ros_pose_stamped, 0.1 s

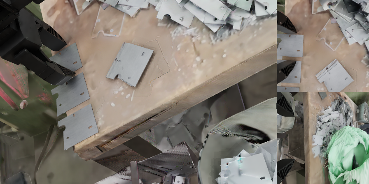R 374 -235 117, 81 11 -58, 13 -99 0, 94. L 610 187 7, 2 -12 -99, -98 -21 0, 67. Camera 72 -243 702, 49 34 -80, -12 -88 -45
right_pose: {position: {x: 0.3738, y: -0.2347, z: 0.1165}, orientation: {x: -0.887, y: -0.060, z: -0.457, w: 0.029}}
right_gripper: {position: 0.0944}
left_pose: {position: {x: 0.6100, y: 0.1874, z: 0.0075}, orientation: {x: 0.775, y: -0.629, z: 0.046, w: 0.037}}
left_gripper: {position: 0.0673}

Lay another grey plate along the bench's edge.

left_pose: {position: {x: 0.6030, y: 0.1614, z: 0.0203}, orientation: {x: 0.811, y: -0.581, z: 0.053, w: 0.035}}
left_gripper: {position: 0.0677}
